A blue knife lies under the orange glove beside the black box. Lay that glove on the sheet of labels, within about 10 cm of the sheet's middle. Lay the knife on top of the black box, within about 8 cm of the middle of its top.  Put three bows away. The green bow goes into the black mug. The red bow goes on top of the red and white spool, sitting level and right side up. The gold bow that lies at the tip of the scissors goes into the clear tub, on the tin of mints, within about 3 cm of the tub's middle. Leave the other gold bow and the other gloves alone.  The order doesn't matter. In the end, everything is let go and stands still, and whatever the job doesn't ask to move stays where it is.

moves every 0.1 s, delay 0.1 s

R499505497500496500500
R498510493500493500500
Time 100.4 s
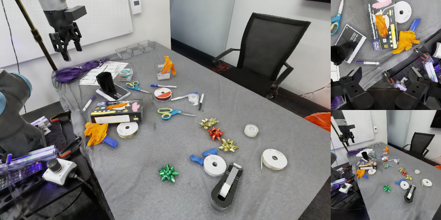C543 R406573404497600500492499400085

R496525483500487500500
R493539474500483500500
R490558463500479499500
R488573454501475499500
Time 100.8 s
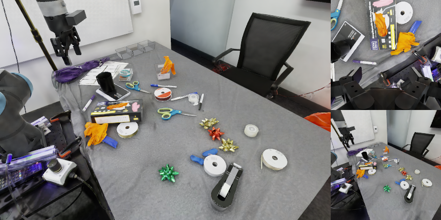C543 R405579399497600499503500400085

R486584448501473499500
R485591445501471499500
R484595445500469499500
R484597446500469499500
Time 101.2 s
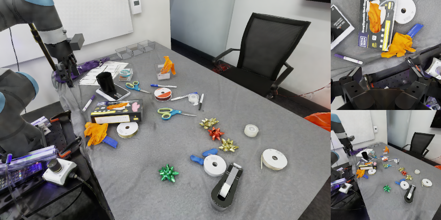C543 R403599387499600500525500403085

R485592452500469499500
R486587457500469500500
R488576466500471500500
R490566473501473500500
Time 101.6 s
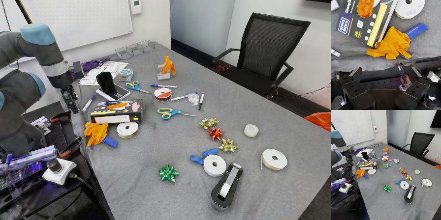C543 R400620375500600499549500413085

R492551482501477500500
R494538489501480500500
R496525494500486500500
R497515498500491500500
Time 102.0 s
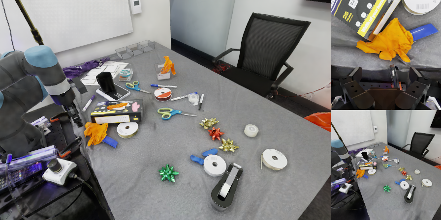C543 R399631371500600500563500423085

R497509499500495500500
R497505500
R497504500
R498503500
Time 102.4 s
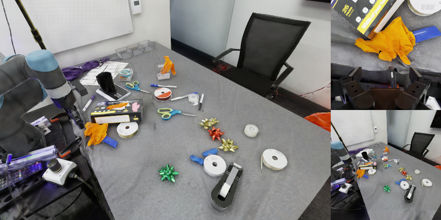C543 R398633371501600500568499427085

R498502500
hold
hold
hold
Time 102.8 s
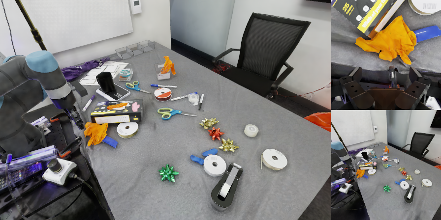C543 R398634371500600500568500427085

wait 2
R500505501500500500475
R500510501500500500475
R500525502500500500475
R500537502
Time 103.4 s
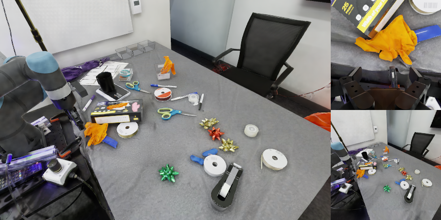C543 R398635371500600500568500427074

R500545502500499500486
R500537502
R499526502
R499515501
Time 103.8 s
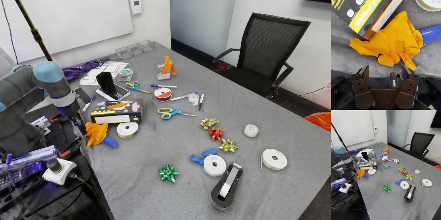C543 R398645371500600500568500427060

R499507501
R500503501
hold
hold
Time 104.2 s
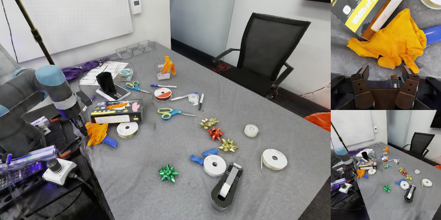C543 R398646371500600500568500427060

hold
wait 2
R500505500498501503500
R500511500496501505500
R500517499493501507500
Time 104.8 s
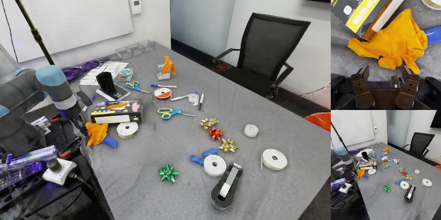C543 R398647372499600499569500427060

R500522499492500509500
R501521499493500507500
R501518499495500505500
R501512499497500503500
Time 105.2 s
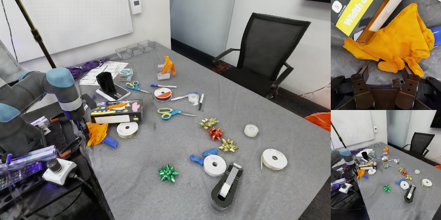C543 R397652372492599494568501427060

R501507499
R501503499499500501460
R502501499499500500460
R502500499499500500460
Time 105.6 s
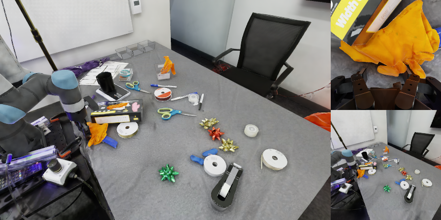C543 R397654372491599492569501427060

hold
R501500499500500500460
R501500500500500500465
R500500500500500500469
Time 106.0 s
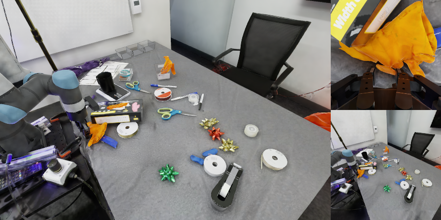C543 R398654371491599492569500427031

R500500500500500500469
R500500500500500500469
hold
hold
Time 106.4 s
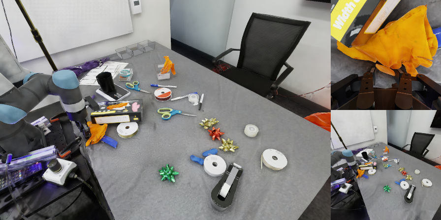C543 R398654371491599492569500427030

hold
hold
R500492500
R500485500
R500464500
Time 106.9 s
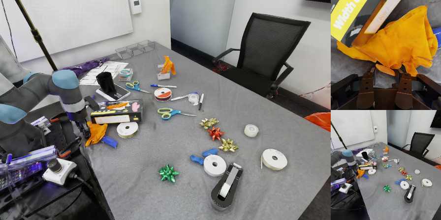C543 R398653371491599492569500427030

R500446500
R499423500
R499405500
R498392500500501500490
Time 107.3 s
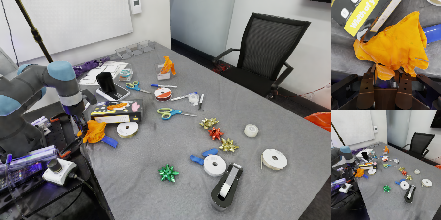C543 R398640371491599492569500427030

R497384500
R495380507500506499490
R493380514500510499490
R489388534500515498490
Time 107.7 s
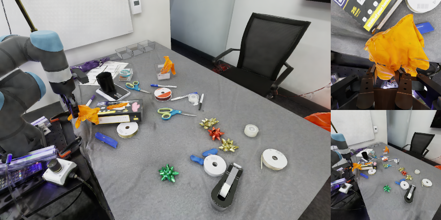C543 R399616372491599492567500426030

R486397552501518498490
R482413573501522497490
R479427589501525497490
R477444601501528497490
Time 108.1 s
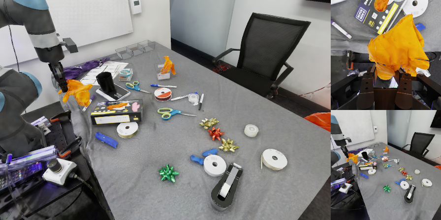C543 R396589385492599494554499416030

R476456609501530497490
R475468614501531497490
R474477617501532497490
R473486619501533497490
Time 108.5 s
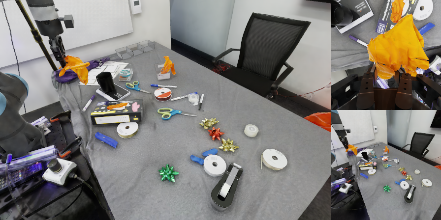C543 R391578411494600496532498405030

R473493620501534497490
R473501621501534497490
R473506621501534497490
R473513620501532497490
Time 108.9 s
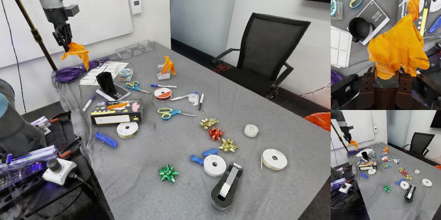C543 R385577439495600498504498400030

R473518620500531497490
R474524618500529497490
R474530617500527497490
R475537615501524497490
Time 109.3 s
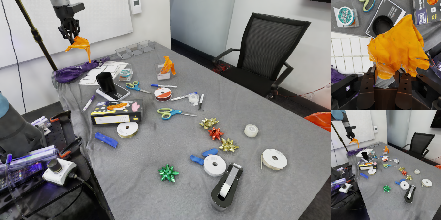C543 R380580464497600499481499402030

R475543613501522497490
R476552609501516498490
R477559605500512499490
R479570597500507499490
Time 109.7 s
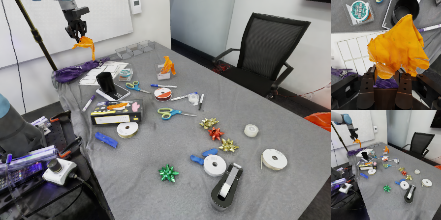C543 R375592494500600500462500407030

R480579590500504500490
R483589576
R485596563
R489598544
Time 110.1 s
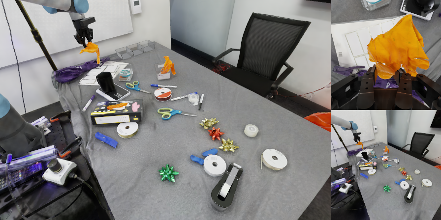C543 R371608513500600500459500409030

R492596529
R495588517
R497580508
R498568503
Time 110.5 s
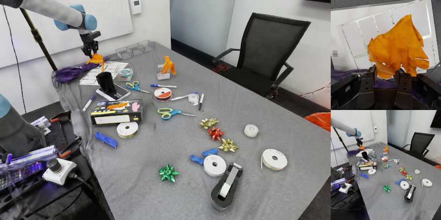C543 R369630522500600500459500409030

R498558500
R498544499
R498533499
R498522499499500500530
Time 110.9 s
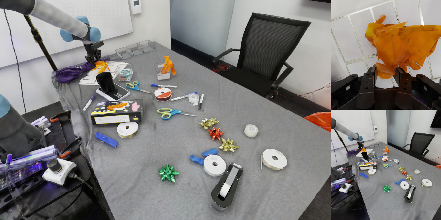C543 R369645523500600501459501409030

R498514499499500500530
R498508499499500500530
R498505498500500500530
R498503499500500500527
